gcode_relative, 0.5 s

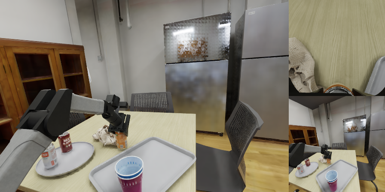R 629 -34 76, 71 -4 -70, -5 -100 0, 55. Camera -31 -349 452, 94 24 -23, 23 -97 -8

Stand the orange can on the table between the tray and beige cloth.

G91 G1 X0.1 Y-0.1 Z-1.3 A0.0 B0.0 C0.0 S44.9
